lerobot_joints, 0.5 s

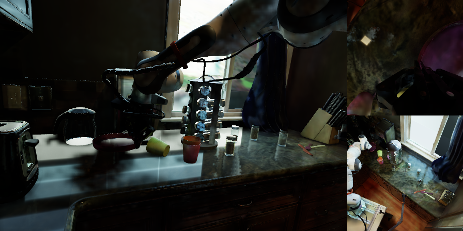R joints 15 47 6 -78 -5 131 84, 722 250 84, 9 5 -99, 88 46 10, 4. Camera 80 583 349, 77 -60 -19, -60 -80 7
{"j1.pos": 14.5, "j2.pos": 46.6, "j3.pos": 5.6, "j4.pos": -77.8, "j5.pos": -4.6, "j6.pos": 131.0, "j7.pos": 83.7, "grip.pos": 4}

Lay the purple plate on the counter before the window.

{"j1.pos": 15.7, "j2.pos": 40.1, "j3.pos": 5.1, "j4.pos": -77.0, "j5.pos": -4.0, "j6.pos": 123.3, "j7.pos": 84.7, "grip.pos": 0}
